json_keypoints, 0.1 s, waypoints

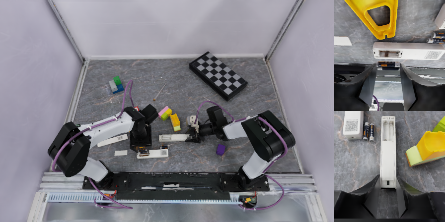R 213 -59 24, -2 90 -44, 100 2 0, 29. L 138 147 62, 0 1 -100, 8 -100 -1, 43. Camera -161 7 953, 49 3 -87, 1 -100 -3
{"right": {"points": [215.3, -166.3, 76.9, 188.4, -59.3, 23.7, 237.4, -58.3, 23.5]}, "left": {"points": [138.3, 145.3, 181.6, 140.4, 115.0, 61.3, 135.5, 178.1, 61.9]}}

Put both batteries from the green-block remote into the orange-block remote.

{"right": {"points": [213.2, -165.7, 76.7, 190.7, -59.1, 23.1, 229.2, -58.2, 22.4]}, "left": {"points": [139.5, 144.4, 181.6, 140.0, 117.8, 61.7, 135.5, 169.9, 61.5]}}
